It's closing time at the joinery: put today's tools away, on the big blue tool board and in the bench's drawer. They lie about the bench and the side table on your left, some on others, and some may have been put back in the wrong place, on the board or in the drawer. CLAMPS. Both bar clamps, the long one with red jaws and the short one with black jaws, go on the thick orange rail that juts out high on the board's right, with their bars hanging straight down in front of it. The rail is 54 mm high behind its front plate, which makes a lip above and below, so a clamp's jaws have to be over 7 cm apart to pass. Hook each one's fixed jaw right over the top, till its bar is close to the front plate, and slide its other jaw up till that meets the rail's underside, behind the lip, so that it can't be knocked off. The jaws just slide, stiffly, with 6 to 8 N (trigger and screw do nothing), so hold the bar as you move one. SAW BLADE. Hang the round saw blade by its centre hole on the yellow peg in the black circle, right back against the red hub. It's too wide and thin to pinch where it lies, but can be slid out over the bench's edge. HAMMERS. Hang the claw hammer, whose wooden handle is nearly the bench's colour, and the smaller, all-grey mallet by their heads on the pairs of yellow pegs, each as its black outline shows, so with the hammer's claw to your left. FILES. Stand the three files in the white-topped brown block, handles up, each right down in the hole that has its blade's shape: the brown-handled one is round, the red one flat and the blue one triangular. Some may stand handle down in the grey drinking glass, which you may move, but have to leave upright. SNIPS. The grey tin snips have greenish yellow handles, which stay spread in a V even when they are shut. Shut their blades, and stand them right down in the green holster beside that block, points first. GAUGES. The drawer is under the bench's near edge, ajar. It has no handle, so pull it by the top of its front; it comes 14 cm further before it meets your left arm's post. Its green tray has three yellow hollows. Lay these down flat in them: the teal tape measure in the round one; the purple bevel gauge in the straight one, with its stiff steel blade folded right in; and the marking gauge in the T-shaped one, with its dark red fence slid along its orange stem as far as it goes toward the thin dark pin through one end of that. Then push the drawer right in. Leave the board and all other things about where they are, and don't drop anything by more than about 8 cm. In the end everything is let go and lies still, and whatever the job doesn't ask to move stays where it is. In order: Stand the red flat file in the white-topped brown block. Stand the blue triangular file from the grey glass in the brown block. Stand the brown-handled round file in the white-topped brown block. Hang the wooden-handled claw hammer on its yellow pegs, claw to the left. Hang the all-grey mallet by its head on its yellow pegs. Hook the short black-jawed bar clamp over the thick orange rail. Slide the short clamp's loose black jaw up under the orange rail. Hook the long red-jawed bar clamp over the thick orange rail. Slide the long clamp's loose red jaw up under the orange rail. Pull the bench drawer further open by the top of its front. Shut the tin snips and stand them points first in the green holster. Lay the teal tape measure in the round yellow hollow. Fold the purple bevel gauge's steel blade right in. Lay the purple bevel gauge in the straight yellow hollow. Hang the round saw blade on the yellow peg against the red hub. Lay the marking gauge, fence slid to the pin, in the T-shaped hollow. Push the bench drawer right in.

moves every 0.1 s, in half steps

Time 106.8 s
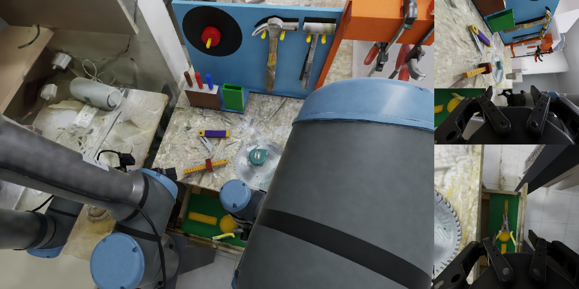C566 R499723269515598488484491402076 L442682309594520529522403494088

R440624481515500479500 L426438560503438468500
R450628492511500482500 L433444554503446470500
R466622504507502489500 L447458539503458476500
R475612506507500494500 L457466530502466480500
R487586506 L472480519500478487500
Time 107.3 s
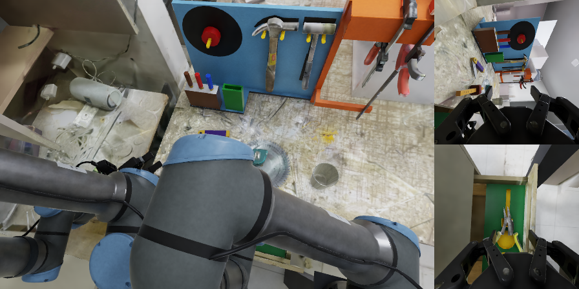C566 R490750268525597496483500401076 L429672319579501562504400497088

R493566504 L481484514502486491500
R499532502 L493494506501494496500
R500514500 L496496501
hold
hold
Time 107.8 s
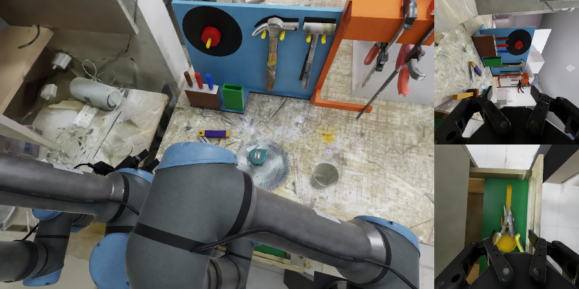C566 R489756268525597496483500401076 L427670320576498565501400496088

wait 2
R503526503499502498500
R508550506499504498500
R509580510500506500500
R511588509500506500500
R506578507
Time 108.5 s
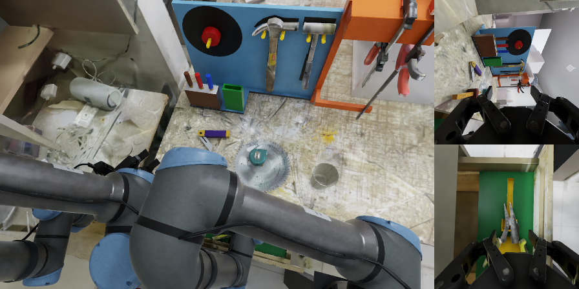C566 R491770270525597495480500402076 L427670320576498565501400496088

R503558503
R501540502
R501538502
R501522502
R500510500
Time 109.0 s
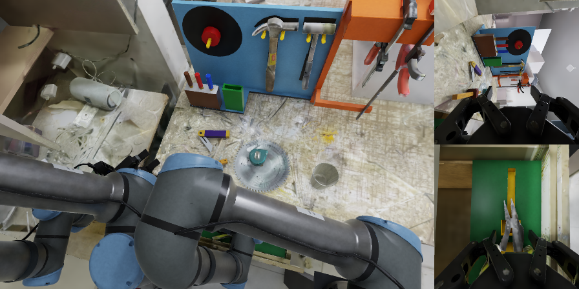C566 R491779270526597495480500402076 L427670320576498565501400496088

hold
hold
R500498500500500500483
R500498500500500500483
R500496500500500500468
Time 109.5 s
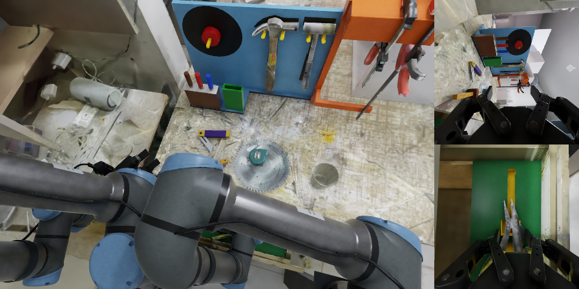C566 R491778270526597495480500402060 L427670320576498565501400496088

R498496501500500500482
R500496500500500500460
R500498500500500500460
R498498501500500500460
R498498501500500500460
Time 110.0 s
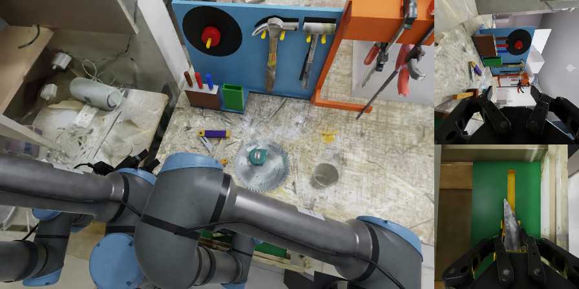C566 R491778270526596495480500402044 L427670320576498565501400496088

hold
hold
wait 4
R498480501
R499460502
R498420501
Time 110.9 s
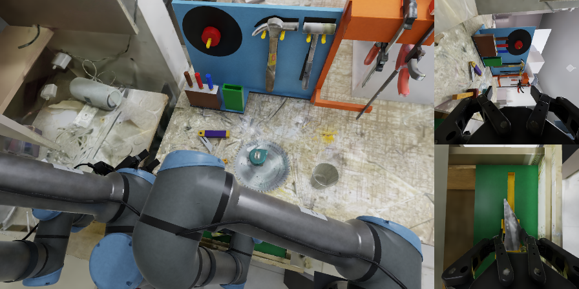C566 R491773270526597495480500402044 L427670320576498565501400496088

R498396499501502502490
R495376497505504503490
R494374493508506506490
R488374502517512507490
R483374507521516513490
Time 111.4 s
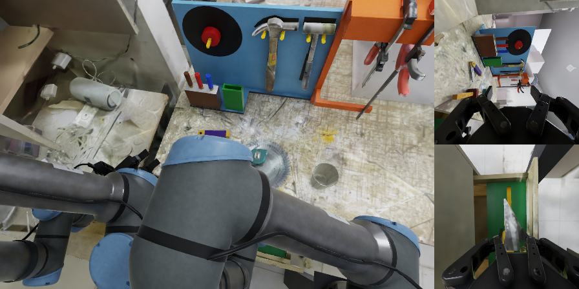C566 R489745270521598500474506404044 L427670320576498565501400496088

R475378522528524517490
R473380529532528522490
R470386547535534525490
R472390559535536527490
R479398575533536526490
